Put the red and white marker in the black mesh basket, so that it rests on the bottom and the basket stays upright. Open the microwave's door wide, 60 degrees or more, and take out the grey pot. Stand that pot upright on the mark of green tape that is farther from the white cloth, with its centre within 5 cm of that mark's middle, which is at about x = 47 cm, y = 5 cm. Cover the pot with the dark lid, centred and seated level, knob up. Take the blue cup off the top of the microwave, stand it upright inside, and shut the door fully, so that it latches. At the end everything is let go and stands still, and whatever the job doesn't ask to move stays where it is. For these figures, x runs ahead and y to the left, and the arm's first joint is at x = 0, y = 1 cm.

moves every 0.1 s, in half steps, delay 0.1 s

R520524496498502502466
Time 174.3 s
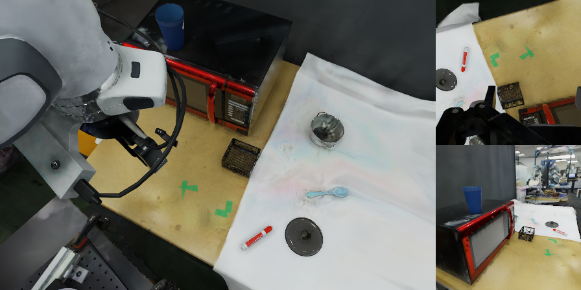C564 R463613302504600503426501567088e383537210

R540548492498504504466
R570584484496506506470
R592612480494506506480
R610636476492506506491
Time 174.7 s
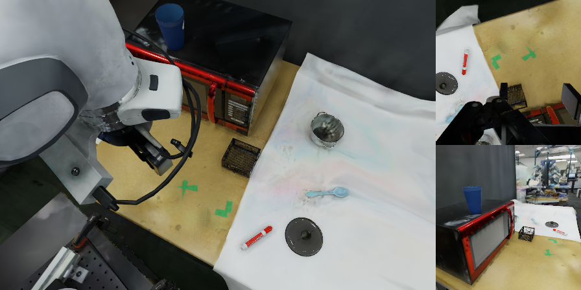C564 R468619301502600502428500569059e386535213

R618648474490506506500
R620654474490506508500
R622656476490506508500
R622656476490506508500
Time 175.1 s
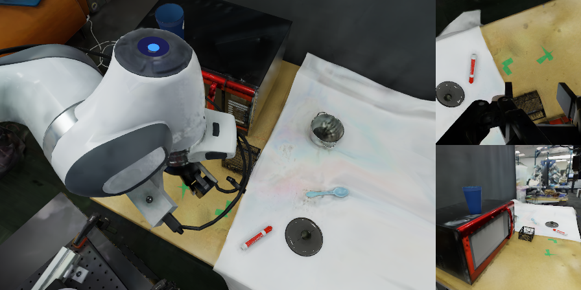C564 R483641297497600499431499573054e399532226

R624654480490506506500
R624654484490506508500
R622658486492506508500
R620660490492506508500
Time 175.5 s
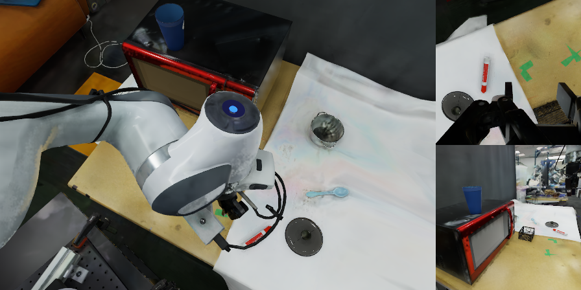C564 R498664292493600494435500576054e419534242

R618664492494506508500
R616666492494506508500
R614666494496506508500
R610660494496506508500
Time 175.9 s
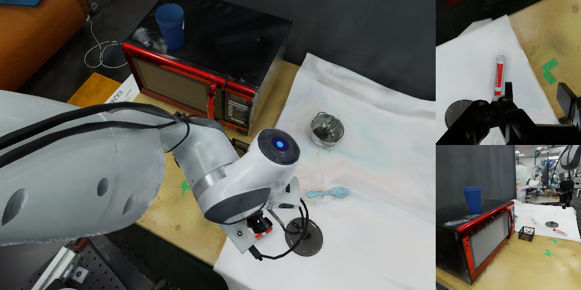C564 R513687288489599490437501578054e439544257

R604654496496506506500
R592634502498506506500
R582616506500504504500
R566588510
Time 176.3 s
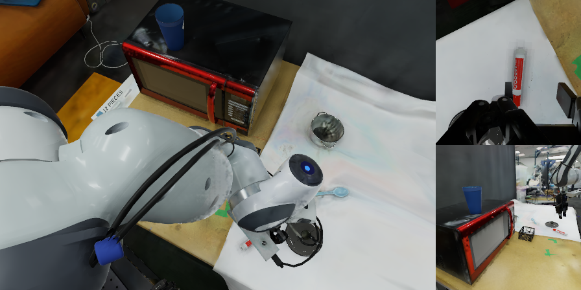C564 R525709285485598487440501580054e456560266

R552564510502502502500
R536536512
R524514514
R514502514
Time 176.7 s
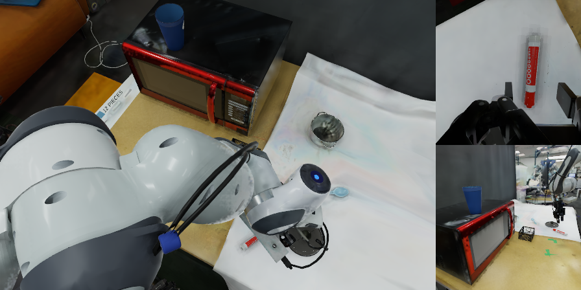C564 R532719285484598486441502580054e463571268

R506494512
R502494510
R500494508
R500494506
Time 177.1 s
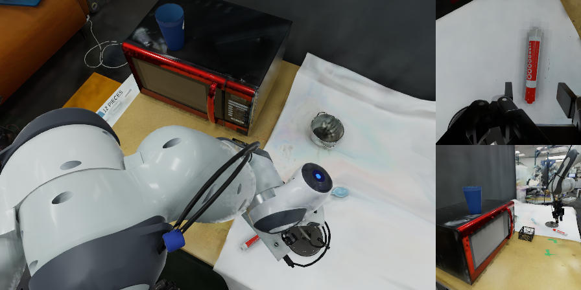C564 R533720286484598486441502581054e464572268

R500496502
hold
hold
hold
